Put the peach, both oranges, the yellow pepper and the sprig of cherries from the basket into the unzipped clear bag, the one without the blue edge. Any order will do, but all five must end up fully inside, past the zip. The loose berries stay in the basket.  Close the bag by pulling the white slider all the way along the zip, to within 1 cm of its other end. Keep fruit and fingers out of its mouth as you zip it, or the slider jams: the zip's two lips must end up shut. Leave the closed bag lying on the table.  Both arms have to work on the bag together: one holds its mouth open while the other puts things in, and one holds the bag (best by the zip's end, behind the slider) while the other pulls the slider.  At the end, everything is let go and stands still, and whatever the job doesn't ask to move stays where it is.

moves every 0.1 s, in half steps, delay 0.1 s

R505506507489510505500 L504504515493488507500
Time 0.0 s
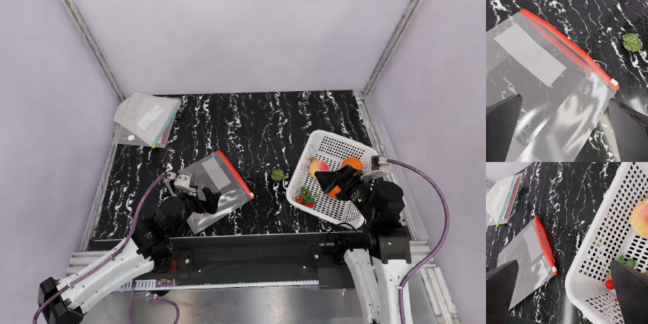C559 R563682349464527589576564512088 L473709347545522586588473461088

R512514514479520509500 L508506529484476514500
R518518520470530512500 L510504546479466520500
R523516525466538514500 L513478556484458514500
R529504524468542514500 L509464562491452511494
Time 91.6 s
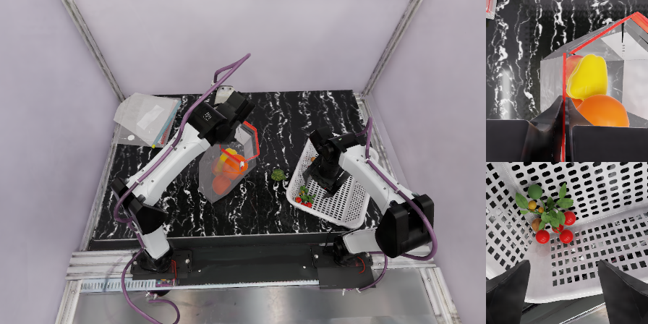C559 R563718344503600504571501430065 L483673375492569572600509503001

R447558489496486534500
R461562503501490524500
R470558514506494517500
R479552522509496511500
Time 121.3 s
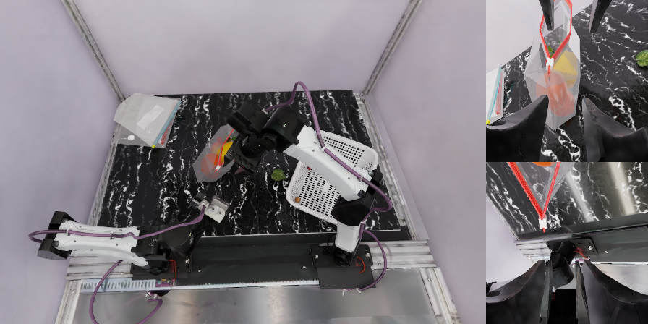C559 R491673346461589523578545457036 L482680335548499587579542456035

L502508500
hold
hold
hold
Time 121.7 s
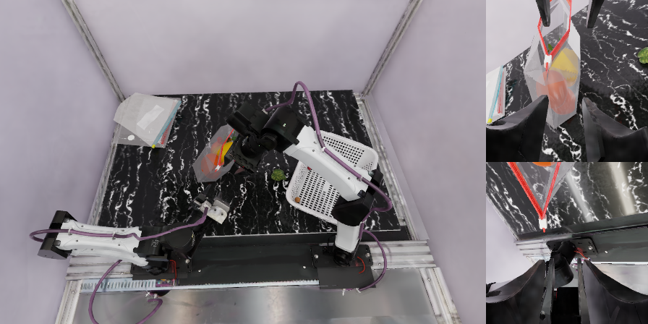C559 R491673346461589523578545457036 L482681335548500588579544457035

hold
R480516514498500498500 L492508519
R460528527 L485514538
R447542536495500495500 L479520554
R449550536495500493500 L485516553500508500500
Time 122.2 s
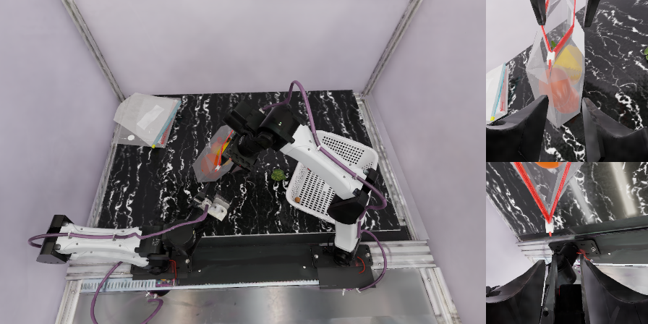C559 R487676348462590523579544457036 L479684341543501590581544461035

R462536528495500495500 L500510534500514500500
R478528515 L515510526502518502500
R487520508 L524508521500518502500
R491522505 L524508521500516502500
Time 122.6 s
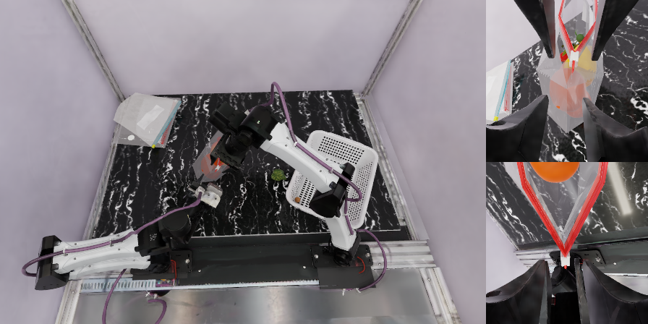C559 R481682352464591521580541456036 L476686347544501590580544460035

R491524507 L520500517500512500500
R493516505 L523496513502512496500
R493502505 L521492511503510494500
R496498503 L518492514503508494500
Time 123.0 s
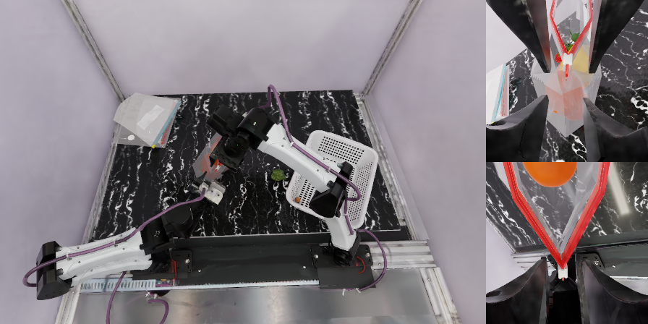C559 R480685352465591521580541456036 L478688350547502588578545457035

L518490516503506494500
L518488516503506494500
L515488512503506494500
L511484505503506494500
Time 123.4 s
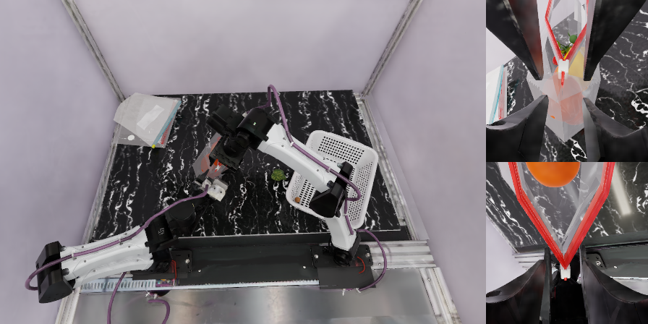C559 R480685353465591521580541456036 L479689352547504588578546457035

L510482501503506492500
R500496496500500502465 L508480501503504492465
R500494496500500502465 L506480501503504492465
R502494496500500502479 L506480501503504492479
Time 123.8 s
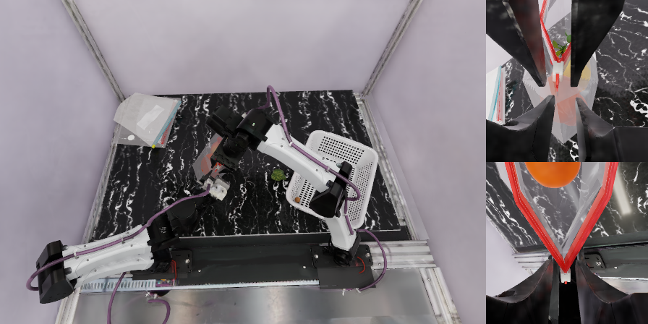C559 R480687352465592520581540456007 L479689353547504588578546457001

R498488502501500504494 L508482499503506492500
R498488500501500504494 L508482499503506494500
R498488500501500504494 L508484497503504494500
R498490500 L508484497503504494500
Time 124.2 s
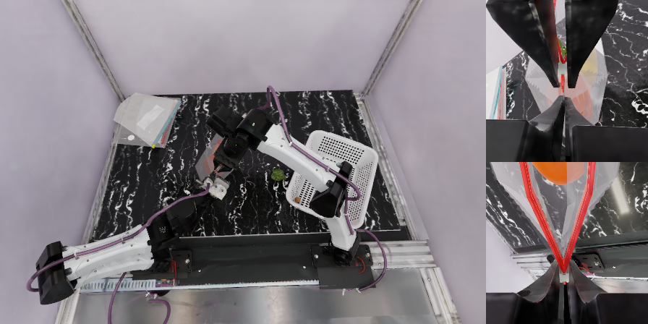C559 R480687352465592520580540456007 L480689353547504588577546456001

R498490500 L506484497503504494500
R498492500 L504486499
R498494502 L504488499
R498498502 L504492499
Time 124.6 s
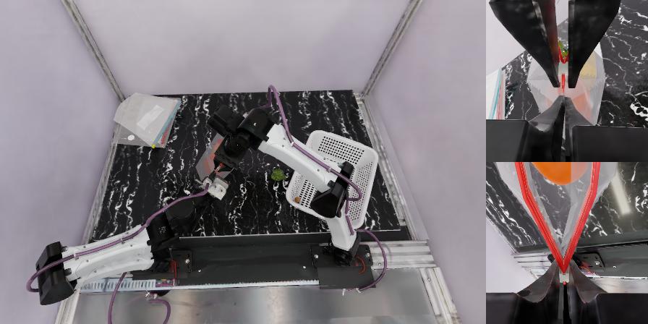C559 R481685352465591520580541456007 L480688353548502588578545456001

R496498501 L502494500
R496500501 L502494500
R496500501 L502494500
R496500503 L502494500
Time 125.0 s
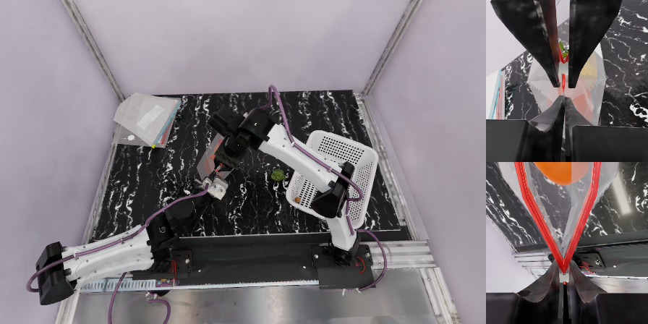C559 R481685352465591520580541456007 L480688353548502587578545456001

R496500503 L502496500
R496502503
R496502503
R496502501
R496502501
R496502501
R503502508 L502498498
R508504515502500502494 L504500499
R521506529 L508500497502500502500
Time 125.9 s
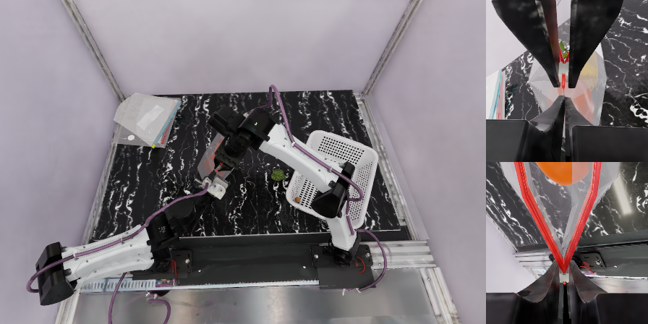C559 R481685352464591521580541456007 L480687353548502588578545456001

R531508542503500504494 L513502494503500504500
R543508558505500507494 L515504490503500506500
R552508571507500507494 L515504490505500507500
R554506581511500507494 L511504489507498507500
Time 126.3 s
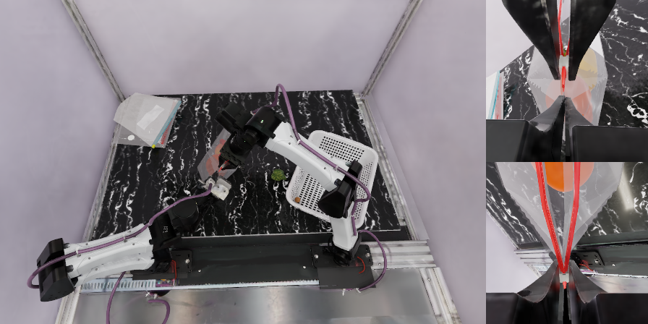C559 R485686356460590518578543455007 L483688352550503587576547455001

R554504587513500506494 L509504491507496509500
R554506587515502506494 L509506491507496509500
R554506585515502506494 L509508491505496509500
R554506585515502506494 L509510491505496509500
